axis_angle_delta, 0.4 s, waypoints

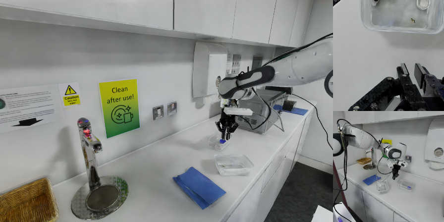R 571 -98 117, -12 17 -98, 55 83 8, 19. Camera 141 643 539, 75 -58 -32, -61 -79 0

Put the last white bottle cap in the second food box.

position: -7.2 8.4 -1.3; rotation: 0.78 0.52 -0.34 10.5; gripper: 1.9
